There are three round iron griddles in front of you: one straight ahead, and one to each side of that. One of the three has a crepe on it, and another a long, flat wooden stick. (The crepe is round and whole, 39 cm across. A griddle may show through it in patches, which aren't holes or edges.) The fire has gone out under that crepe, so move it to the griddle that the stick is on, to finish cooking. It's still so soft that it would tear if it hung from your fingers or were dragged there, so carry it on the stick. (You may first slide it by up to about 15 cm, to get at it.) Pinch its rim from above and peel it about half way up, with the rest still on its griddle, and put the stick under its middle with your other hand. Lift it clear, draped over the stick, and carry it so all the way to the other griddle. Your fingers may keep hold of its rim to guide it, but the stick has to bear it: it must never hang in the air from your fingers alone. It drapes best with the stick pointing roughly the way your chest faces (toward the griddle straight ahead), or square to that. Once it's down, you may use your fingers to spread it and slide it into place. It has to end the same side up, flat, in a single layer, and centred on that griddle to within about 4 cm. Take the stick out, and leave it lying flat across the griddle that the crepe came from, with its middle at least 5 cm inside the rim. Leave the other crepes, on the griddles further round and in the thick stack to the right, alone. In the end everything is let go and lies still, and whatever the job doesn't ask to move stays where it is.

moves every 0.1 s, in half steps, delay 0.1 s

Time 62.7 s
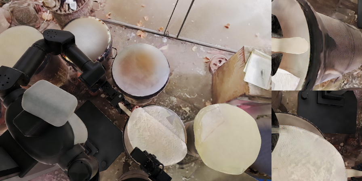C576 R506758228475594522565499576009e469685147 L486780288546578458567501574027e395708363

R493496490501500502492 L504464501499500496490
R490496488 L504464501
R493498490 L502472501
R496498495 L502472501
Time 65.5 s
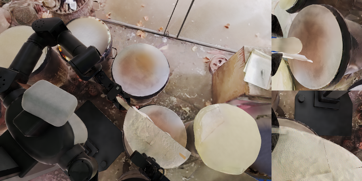C576 R504754225472593523565500576009e466682147 L487745290549575455566501575027e396692367

R502494501502500499492e500488500 L502486499
R504494501e500488500 L502486499
R504496499 L501486496
R504496501 L501484498
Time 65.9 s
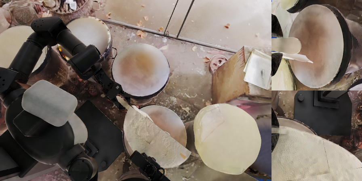C576 R504753226472593524564500576009e466680147 L487743290549575456566501575027e396691367

R504496501 L501484498
R504496501 L501484498
R502496501 L501486498
R502496501 L501486498
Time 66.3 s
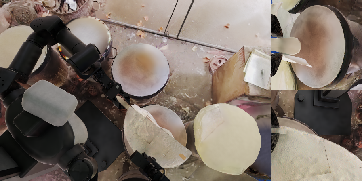C576 R505753226472593524565500576009e467680147 L487741290549575455566501575027e396690367

R502496501 L501486498
R502498499 L501490498
L501494498
L501494498
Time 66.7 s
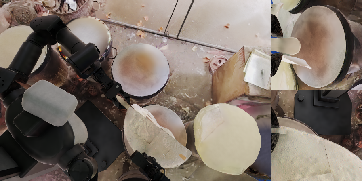C576 R505753226472593524565500576009e467680147 L487739290549575455566501575027e396689367

L501494498
L502496499
hold
hold
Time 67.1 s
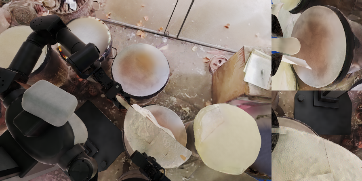C576 R505753226472593524565500576009e467680147 L488739290549575456567500575027e396689367

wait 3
R504498513502498499492 L498500509497498497490
R505498526504496499492 L495498520496496495490
R505498532505494496492 L491500526495494495490
R504498530505494496492 L491500526495494497490
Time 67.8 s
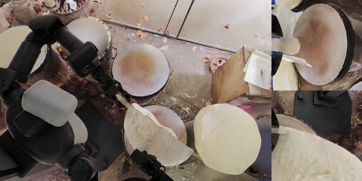C576 R506752229472593525563498578009e469681148 L487738292552573455565500576027e393690368

R504498530505496496492 L491502526497494497490
R504498530503496497492 L493502525496494495490
R502498530504494499492 L490502524495494495490
R503498532505494496492 L490502524495494497490
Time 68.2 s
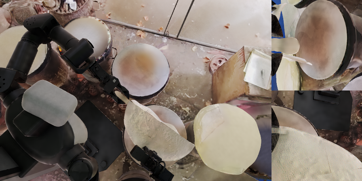C576 R507752235473593527560494580009e473682149 L486738297556570456562500578027e387691370

R503500532505496496492 L490502524498494499490
R502500530503496497492 L488504524
R502500530504494499492 L488504524498496499490
R502500530506494498492 L488502524498494499490
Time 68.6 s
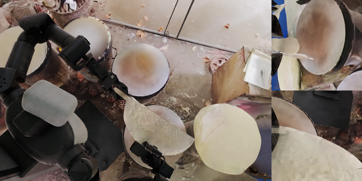C576 R508751241475592529557490582009e478682150 L485738302559568457559500580027e381692371

R502500530505494496492 L488502524498494501490
R502500530505494496492 L490502524498494501490
R501502531503494497492 L490504524498494499490
R500502529504496499492 L488504524
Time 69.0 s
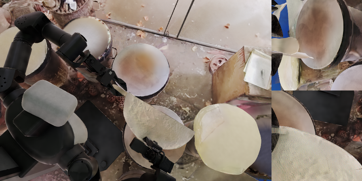C576 R509751247476592531553486583009e482683152 L484738308561567459556500583027e376693372

R499500519 L492502515500496500490
R501500518504498499492 L491502513
R503502526504496499492 L488504518500496500490
R502502530505494496492 L488504524498494501490
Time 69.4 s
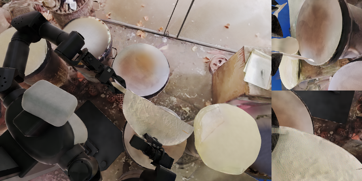C576 R509751251476591533551483584009e486683154 L483738311563567460554500584027e372693373

R502502530505494496492 L488504524
R500500529504494499492 L488504524498496501490
R501500531504494499492 L488504524500494500490
R502502530506496498492 L490502522500494500490
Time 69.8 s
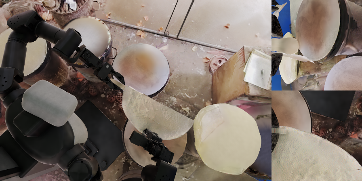C576 R510751258476591535547480586009e490683157 L481738317564567462551500586027e368693373

R502502530505496496492 L490502522501494502490
R501502516 L491504513
R499500519502496499492 L492504515500496500490e487510498
R501502525504496499492 L491502521
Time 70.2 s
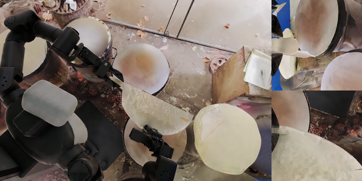C576 R510751262477590537544476586009e494684159 L480738320565567465548500588027e365693373

R501502531506496498492 L488504524498496501490
R500502529504496499492 L488504522499494502490
R502502530504494499492 L488504524498494501490
R502502530504494499492 L488504524500494500490
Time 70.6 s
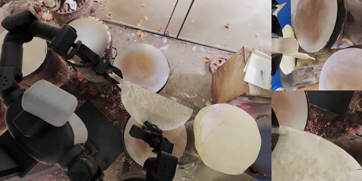C576 R511751268477589539541473587009e498684162 L478737325567567466545500589027e361693373

R502502530504496499492 L488504524
R502500530505496496492 L490504522499496502490
R501502518 L492504515
R499502517502498499492 L492504515498496501490
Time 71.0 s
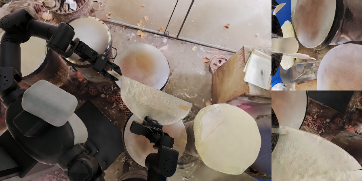C576 R511751274477588541538470587009e502684166 L477737329568567468542500591027e358693372

R501502525502496499492 L491504519500494500490
R501502531504494499492 L488504524500494500490
R501502531504496499492 L488504522
R500502529504496499492 L490506522500496500490
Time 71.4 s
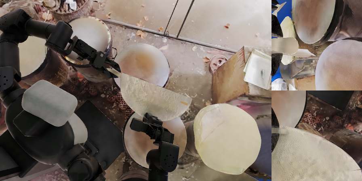C576 R511751279477588542535467588009e505684169 L476737334569566471540500592027e355693372

R502502529504496499492 L490506522498494501490
R502502529504496499492 L490504522498494501490
R500502529504494499492 L488504524499494502490
R499502519 L492504515
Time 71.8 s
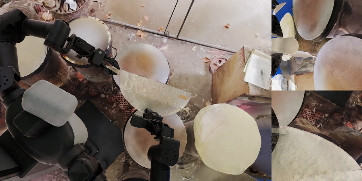C576 R512751285476587544532465588009e509684173 L474738338570566473537500593027e352692372

R499502519504498499492 L492504515500496500490
R501502525504498499492 L491504519
R498504530504496499492 L488504522500496500490
R500504529504494499492 L488506522499494502490
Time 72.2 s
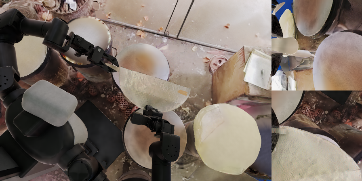C576 R512750290476586545529462588009e511684176 L473738342571566475534499594027e349692371

R499504527504494501492 L490506522499494502490
R497506528504496501492 L490506524498494501490
R497506528504496499492 L488504524498494501490
R498506530504496499492 L488506524
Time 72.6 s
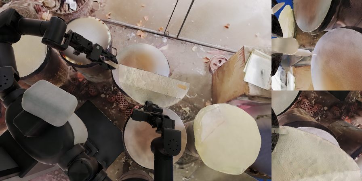C576 R512750296475584548526458587009e514684180 L472738346571566477531500595027e347692371

R499504517 L492504515
R498506515502496499492 L492506515500496500490
R498504523 L488506518500494500490
R498506530504496501492 L488506522501494502490
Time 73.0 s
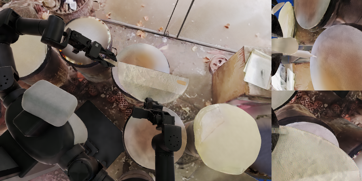C576 R512750300475584549523456587009e516684184 L470738350572566479528500596027e345691370

R498504530506496500492 L490504522499496502490
R497506528504496499492 L490504522498496501490
R497506528504496499492 L489504526500494500490
R497504528504494501492 L488506524500494500490
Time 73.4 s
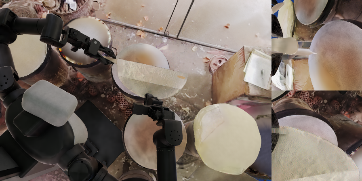C576 R512750306474582551520453586009e518684189 L469738354573566481525500597027e342691369

R497506528504494501492 L488506522498494501490
R499506517e507492517 L491506513
R497506518504498499492e506490515 L491506513499496502490
R499502525506498498492 L490504517
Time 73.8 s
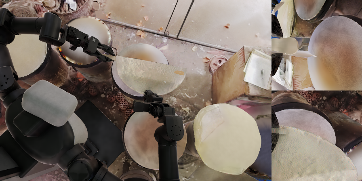C576 R512751311473580553517450585009e520684193 L467738358573566483522500597027e340690369

R498502530506496498492 L488504522500496500490
R498502530506496498492 L488504524500494500490
R497504528508496500492 L488506522500494500490
R496506528508494500492 L488506522499494502490
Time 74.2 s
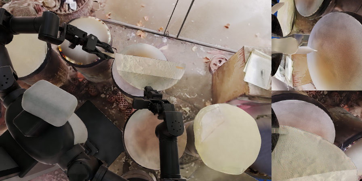C576 R512750317472578556514445583009e522683197 L466738362574566485520500598027e338690368

R497508528506496500492 L488506522
R496506528506496500492 L488506522498496501490
R498506515 L492504515e490508494
R497504518504498499492 L489506513500496500490
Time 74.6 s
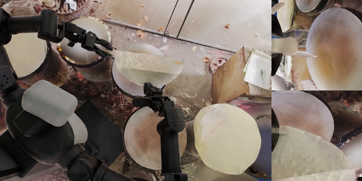C576 R512750323471575559511441580009e523684201 L464738367574566487517500599027e337690367

R497504526506496498492 L490506515500496500490
R496504530508494500492 L487506520499494502490
R496504528508496500492 L487506520
R496506528508496500492 L487506520500496500490
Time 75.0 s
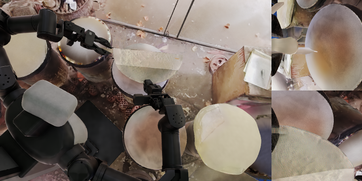C576 R511751328470572562508437577009e524685204 L463739370574566489514500599027e335691367

R496504530510496499492 L488504522500494500490
R498504530508496500492 L487508520499494502490
R497504528508496500492 L487508520
R496504530508496500492 L488506522498496501490
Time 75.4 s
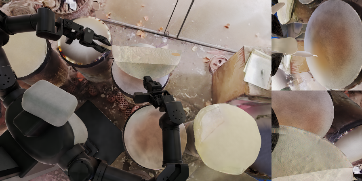C576 R511751334468568566506432573009e525686209 L461739374575566492511500599027e334690366

R496506528508496500492 L488506522500494500490
R496504530511496501492 L487508520500494500490
R496504530511496501492 L487510520498494501490
R496506528508496500492 L485510521
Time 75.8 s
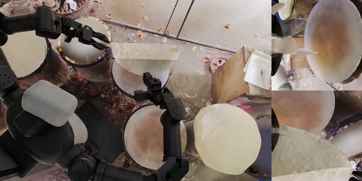C576 R511751340466564570503427568009e525687213 L460739379575565494508500600027e332690365

R496504528508496500492 L485510521499496502490
R496504530510496499492 L487508520501494502490
R496504524508496500492 L488508516
R496506524507496502492 L488510516498496501490
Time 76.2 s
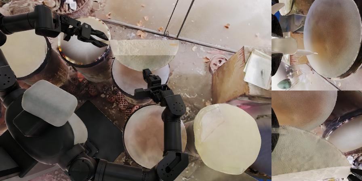C576 R510751346465559573501423563009e525689218 L458739383575566497505499600027e331689365

R496506528509496502492 L488512518498496501490
R496508530511496501492 L487514520499494502490
R496506528511496501492 L487512520499494502490
R496506528508496500492 L485512521
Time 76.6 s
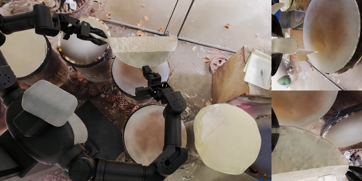C576 R510752351462554575499418558009e525691223 L456740387576565499502500600027e330689364

R494506531508496500492 L485512521498496501490
R496506530511496501492 L487512518498494501490
R497506520507498502492 L489512512
R498514507502498501492 L492520500492498502490
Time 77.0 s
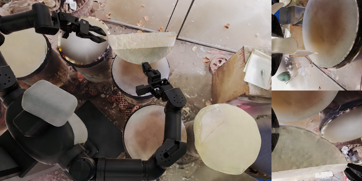C576 R509752357460549577497415552009e525693229 L455741391576565501499500600027e329689364

R498516499504498501492 L492530494488498501490
R499522496 L493538490484498501490
R498524494502500501492 L494540487484500501490
R499520496 L495532489488500501490
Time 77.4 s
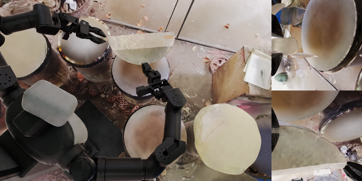C576 R509755357459547578497413550009e524695230 L454745391576565497497507600027e329690364

R499518488 L497528482488500501490
R499514484 L500528477486500502490
R498514480 L499532475484500501490
R498516478 L499532473482500501490
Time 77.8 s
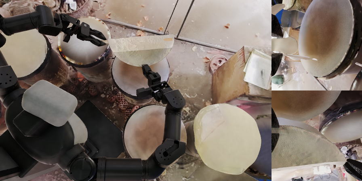C576 R509757355459546579497413549009e524696228 L454749388576564492497515599027e330691364

R496516478 L497532476484500502490
R496514480 L498528478486502502490
R498510480 L497528476487502499490
R499508475496500499492 L499528475487500499490
